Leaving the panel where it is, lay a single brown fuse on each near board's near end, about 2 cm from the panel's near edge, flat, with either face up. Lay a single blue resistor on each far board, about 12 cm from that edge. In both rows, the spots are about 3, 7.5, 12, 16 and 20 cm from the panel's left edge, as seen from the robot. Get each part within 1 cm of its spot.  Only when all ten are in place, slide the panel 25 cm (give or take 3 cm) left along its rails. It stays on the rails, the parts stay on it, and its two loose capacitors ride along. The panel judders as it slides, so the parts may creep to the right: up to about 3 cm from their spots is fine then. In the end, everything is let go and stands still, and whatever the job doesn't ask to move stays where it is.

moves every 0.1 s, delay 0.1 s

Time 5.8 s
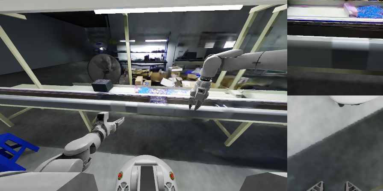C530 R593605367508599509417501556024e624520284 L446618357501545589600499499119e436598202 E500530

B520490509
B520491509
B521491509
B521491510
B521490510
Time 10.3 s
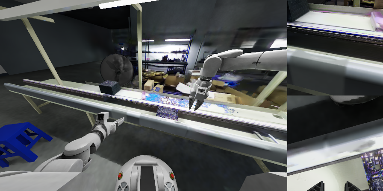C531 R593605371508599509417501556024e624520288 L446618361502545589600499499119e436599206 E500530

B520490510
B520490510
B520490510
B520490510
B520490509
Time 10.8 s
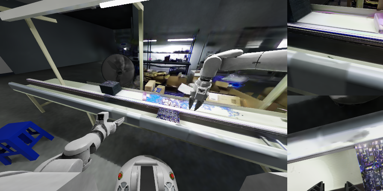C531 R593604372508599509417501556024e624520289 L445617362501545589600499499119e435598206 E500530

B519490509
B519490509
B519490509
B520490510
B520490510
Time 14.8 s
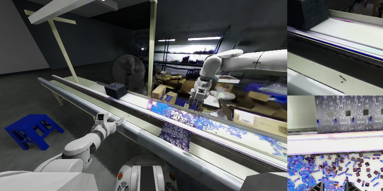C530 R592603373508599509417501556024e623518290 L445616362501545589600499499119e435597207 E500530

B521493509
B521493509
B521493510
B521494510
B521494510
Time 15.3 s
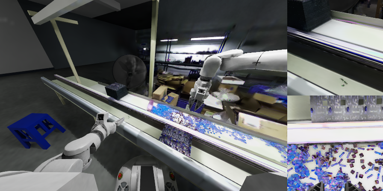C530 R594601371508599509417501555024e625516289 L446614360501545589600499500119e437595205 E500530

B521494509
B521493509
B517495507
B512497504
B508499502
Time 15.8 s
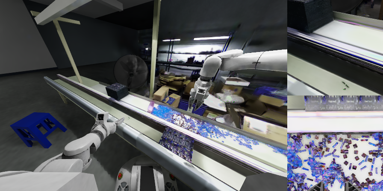C530 R597598375508599509417501556024e628514292 L449611364501545589600499499119e439592209 E500530

B505500501
hold
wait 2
R498509505499507500500
R495518510499514501500
R493525511499517502500
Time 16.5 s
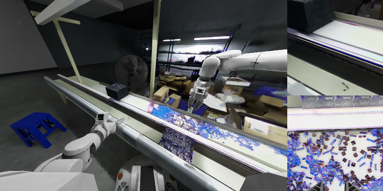C530 R592602374508599509420501560024e623516292 L445614362501545589600499500119e436594206 E500530

R493527511499518502500e490493514
R492527512498518502500e488490516
R493518519500518501500
R493522517500518501500
R494528512499518502500
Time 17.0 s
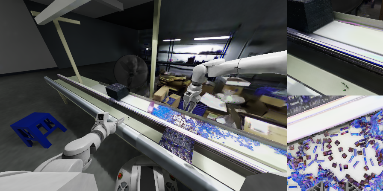C530 R588614380506600504442500582024e618515299 L445614362501545589600499500119e436594206 E500530

R493528513499519502500e485503518
R494528512498519501500e483503519
R495525514499518500500
R494526512499517501500
R497519506499510501500
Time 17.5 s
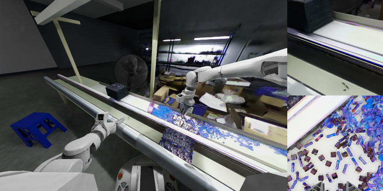C530 R584626387503600501471500596024e611518307 L445614362501545589600499500119e436594206 E500530

R498517505499509501500
R497517506499511501500
R498518505499511501500e489505509
R498514503500507500500e492501507
R500508504500505499500
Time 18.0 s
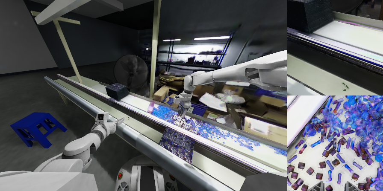C530 R583634389501600499488501599024e607523311 L445614362501545589600499500119e436594206 E500530

R499507504500504500500
R499509502500504501500
R499509501500504501500
R500508501500503500500
R500508501500503500500
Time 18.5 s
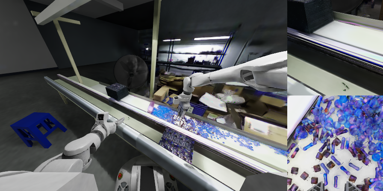C530 R583637390501600499494501600024e605524313 L445614362501545589600499500119e436594206 E500530

R499507501500503500500
R499506501
R499504501
R500502500
R500502500
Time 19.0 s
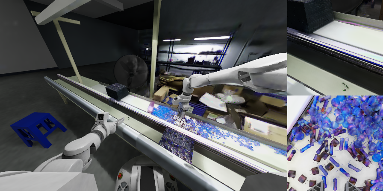C530 R582639390501600499497501600024e604525313 L445614362501545589600499500119e436594206 E500530

hold
Re497497502
Re497497502
R500498503
R499498503
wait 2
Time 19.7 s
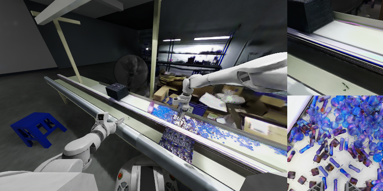C530 R582640390501600499498501600024e604525313 L445614362501545589600499500119e436594206 E500530

hold
hold
hold
hold
R500502500499501500486
R501505500499501500486
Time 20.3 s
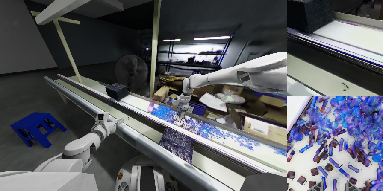C530 R582640391501600499498501600020e604525314 L445614362501545589600499500119e436594206 E500530

R500508498499501501494
R499507497
R499506498
R499507498
R499506498
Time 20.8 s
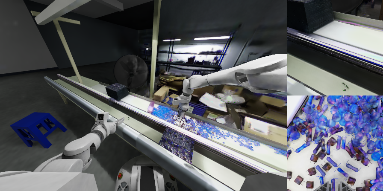C530 R583641391500600499499501600009e603526314 L445614362501545589600499500119e436594206 E500530

R499504498
R498503499
R498503499
R498503499
R499503499
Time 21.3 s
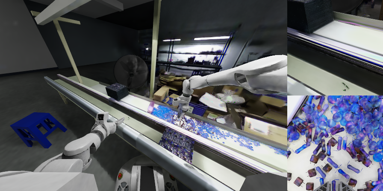C530 R583643391500600498499502600009e603527314 L445614362501545589600499500119e436594206 E500530

R499503500
R500502500e498496502
R500502500e498496502
R501499503
R500499503
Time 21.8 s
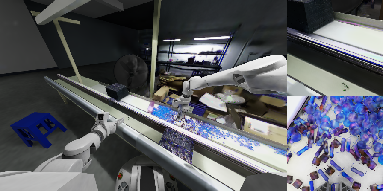C530 R582644390500600498499502600009e602526314 L445614362501545589600499500119e436594206 E500530

R500500501
R500501501
R501501500
R501502500
R501503500
R501503499
R500503499
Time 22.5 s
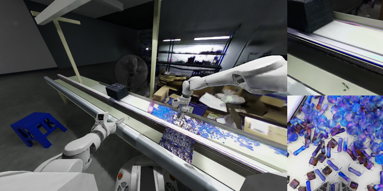C530 R583645391500600498499502600009e602527315 L445614362501545589600499500119e436594206 E500530

R500503499
R500503499
R500500500
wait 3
R500500499
R500500498
R500500498
R501500498
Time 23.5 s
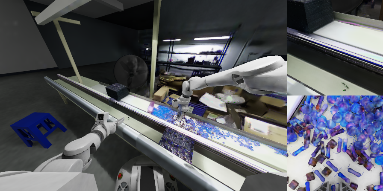C530 R582645391500600498499502600009e602527315 L445613362501545589600499500119e436594206 E500530

R501501498500500499490
R501501499500500499490
hold
hold
hold
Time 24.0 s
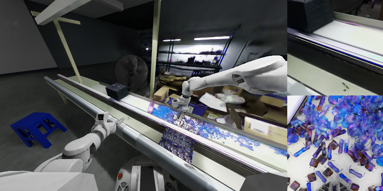C530 R582645391500600498499502600004e602526315 L445613362501545589600499500119e436594206 E500530

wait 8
R502495500
R502491500
R497483495500503500497
R493478490501507500497
R486483483501509499497
R482490478501510499497
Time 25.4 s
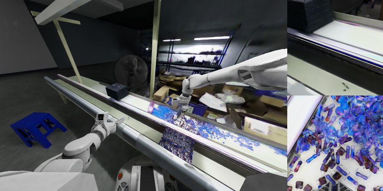C530 R579640387499600498504502600004e604522313 L445613362501545589600499500119e436594206 E500530

R481494477500509499497
R480494478500508499497
R479496477501509499497
R480498476501509499497
R481498474500509499497
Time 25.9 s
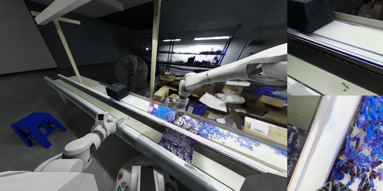C530 R567638374499600498520502598004e606518312 L445613362501545589600499500119e436594206 E500530

R480499474500509499497
R481501473500509499497e502511500
R482503471499509499497e501514501
R483506468498509499497
R484506471499508499497
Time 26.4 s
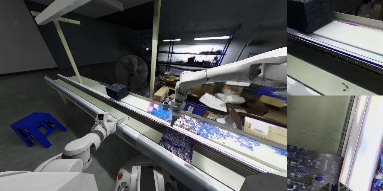C530 R554636362498600499536501593004e606521312 L445613362501545589600499500119e436594206 E500530

R493505481499504498497
R496509485499503498497e496496503
R493510487500504499497e495493504
R491506496502504500497
R493505497501503500497
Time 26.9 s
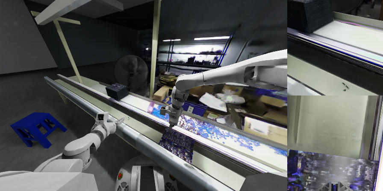C530 R549640353499600498544502590004e604523313 L445613362501545589600499500119e436594206 E500530

R495506495
R497507497e495491503
R499507499e495488503
R499502506
R500502505
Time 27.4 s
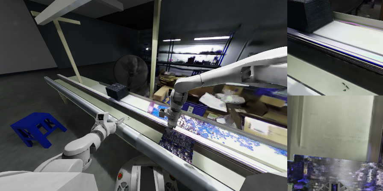C530 R547644350499600498546502589004e603521314 L445613362501545589600499500119e436594206 E500530

R502504502
R502504502
R502505501e496493502
R502505501e496492502
R499499504
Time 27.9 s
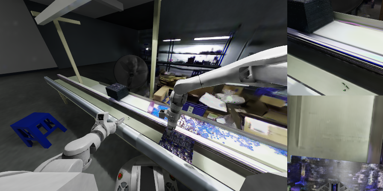C530 R547646350499600498546502589004e602521315 L445613362501545589600499500119e436594206 E500530

R501499503
R502499501
R501499502
R501499502
R502499501
R502500501
hold
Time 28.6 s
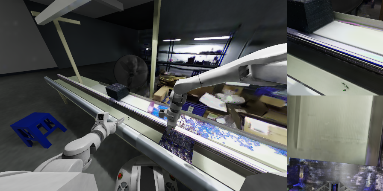C530 R547646351499600498546502589004e601520315 L445613362501545589600499500119e436594206 E500530

hold
hold
R500500500500501500514
R500500500500501500506
hold
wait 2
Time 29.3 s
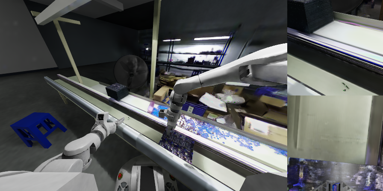C530 R547646351499600498547502588010e601519315 L445613362501545589600499500119e436594206 E500530

hold
R500498500
R500496501
R504485502500501500514
R508476502500503500514
R520479505500505500509
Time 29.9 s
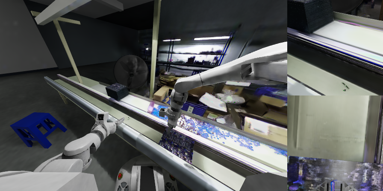C530 R548643352499600499548502588018e603518314 L445613362501545589600499500119e436594206 E500530

R530486508500506499500e514487488
R534492508500506499500e513489488
R532493513501505500500
R533496514501506500500
R535498512501507500500
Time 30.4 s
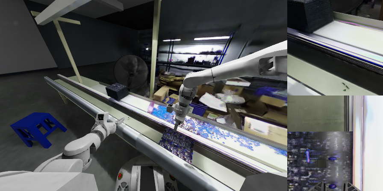C530 R562638355499600498556502583022e609513309 L445613362501545589600499500119e436594206 E500530

R536499511500506500500
R536499512500506500500
R534499512501506500500
R535499511501507500500
R535499511500507500500
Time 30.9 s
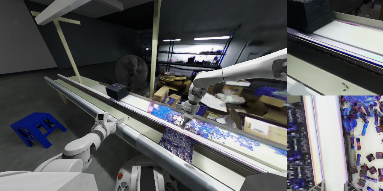C530 R580638360500600498565501576022e615514303 L445613362501545589600499500119e436594206 E500530

R535499512500506500500
R535499512501506500500
R536499512501506500500
R535499511500506500500
R532500511500506500500
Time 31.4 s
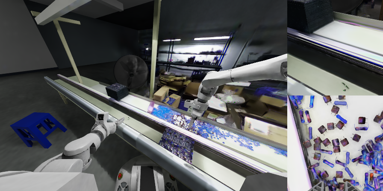C530 R598637365499600499573502568022e618515300 L445613362501545589600499500119e436594206 E500530

R528501509500505500500
R524503505500504500500
R519503503
R515503502500502500500
R510502501
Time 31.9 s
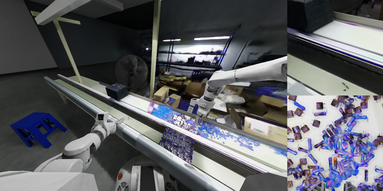C530 R610637369499600500578501563022e618516299 L445613362501545589600499500119e436594206 E500530

R508505500499501500500
R507507499
R506508499499501499500
R505507499
R504506500
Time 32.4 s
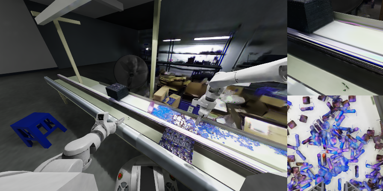C530 R614639370499600499579501561022e618517299 L445613362501545589600499500119e436594206 E500530

R503505500
R503505500e501508499
R503505500500501500500e501507499
R503505495
R502503495
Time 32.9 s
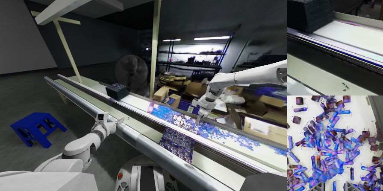C530 R614640371499600500580501560022e618519299 L445613362501545589600499500119e436594206 E500530

R502502496
R501502496
R501502497
R500502497
R500501498
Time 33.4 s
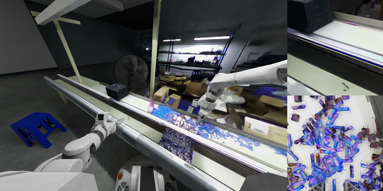C530 R615640371499600500580501560022e618520299 L445613362501545589600499500119e436594206 E500530

hold
hold
hold
R500504500500500500487
R500506500500500500487
R500505501500500500494
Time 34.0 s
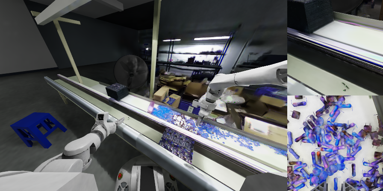C530 R615641370499600499580501559012e618520299 L445613362501545589600499500119e436594206 E500530

R499503503
R498504504
R498503505
R498501505
R498500504
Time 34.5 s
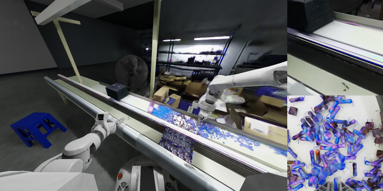C530 R616644369499600498581501559008e618521300 L445613362501545589600499500119e436594206 E500530

R498500504
R498500504
R499502502
R500503502
R500503501
R500502501
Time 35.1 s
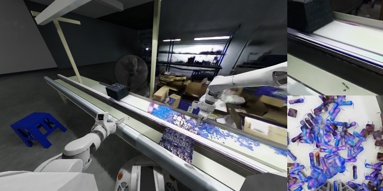C530 R615645370499600499580501560008e618522300 L445613362501545589600499500119e436594206 E500530

R499501501500500500491
R500501502500500500491
R500500502
hold
hold
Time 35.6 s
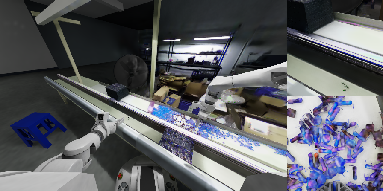C530 R615645370499600499580501559004e618522300 L445613362501545589600499500119e436594206 E500530

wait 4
R500496500
R500491500
R493483497500497500496
R489478493500495500496
R478483489500494500496
R472490487500494499496
R470494486500494500496
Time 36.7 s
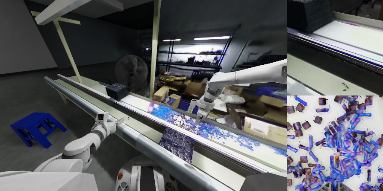C530 R608639367499600499576501565004e619517298 L445613362501545589600499500119e436594206 E500530

R470495487500494500496
R468497486500494500496
R468498486500493500496
R469498485499493500496
R468498485499493499496
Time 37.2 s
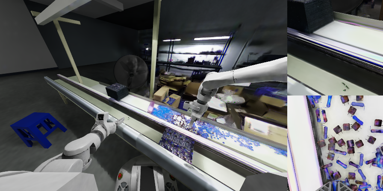C530 R591638361499600499568502574004e619516298 L445613362501545589600499500119e436594206 E500530

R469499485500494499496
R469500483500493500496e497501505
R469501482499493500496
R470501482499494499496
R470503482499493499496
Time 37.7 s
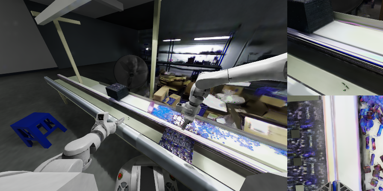C530 R575637355498600500559501581002e617515300 L445613362501545589600499500119e436594206 E500530

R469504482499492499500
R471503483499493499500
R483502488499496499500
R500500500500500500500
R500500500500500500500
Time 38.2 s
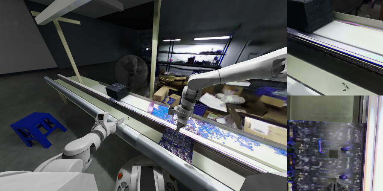C530 R562638349499600500551501586000e613515305 L445613362501545589600499500119e436594206 E500530

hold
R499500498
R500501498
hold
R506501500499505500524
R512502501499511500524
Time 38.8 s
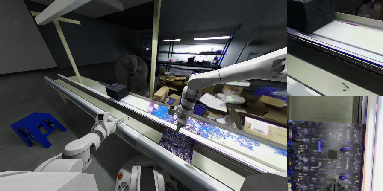C530 R562638349499600500552501585003e613515305 L445613362501545589600499500119e436594206 E500530

R516503503500516499517
R516504502499519499500
R511503501499512499500
R511503501500510499500e500495499
R510504500499512499500e501494499
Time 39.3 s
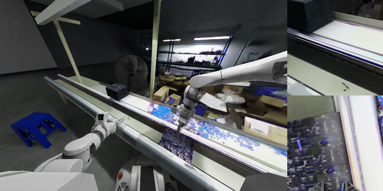C530 R567639350499600499571502570022e615517304 L445613362501545589600499500119e436594206 E500530

R508500508501511500500
R506500506501507500500
R504503502500506500500
R502504502500506500500
R503506501500506499500
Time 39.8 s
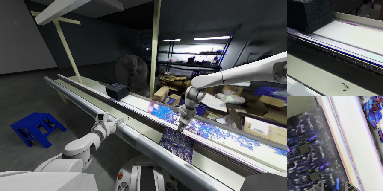C530 R569640351499600499581502559022e615516303 L445613362501545589600499500119e436594206 E500530

R503507499500506499500
R502506499500506500500
R501504499499504500500
R502502500
R502501499
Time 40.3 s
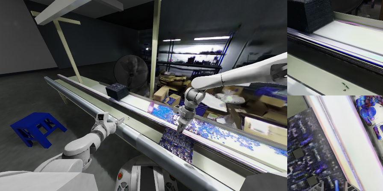C530 R570642351499600499585501552022e615517303 L445613362501545589600499500119e436594206 E500530

R501501498
R501501498
R501500498
R501500498
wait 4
R500501500501494500489
R500503500501489500489
